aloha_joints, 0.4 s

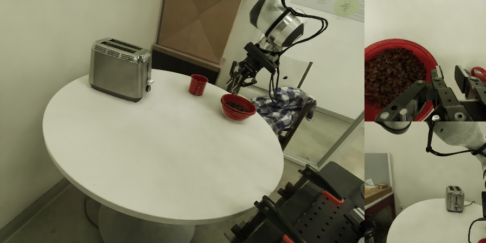R joints -8 49 -28 -92 59 125 0, 624 -284 134, 24 34 -91, 88 33 35, 24. Camera 170 419 433, 58 -60 -55, -59 -78 23
[-0.142, 0.858, -0.485, -1.611, 1.022, 2.187, -0.006, 0.27]

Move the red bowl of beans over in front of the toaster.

[-0.103, 0.845, -0.563, -1.683, 0.878, 2.270, -0.170, 0.27]
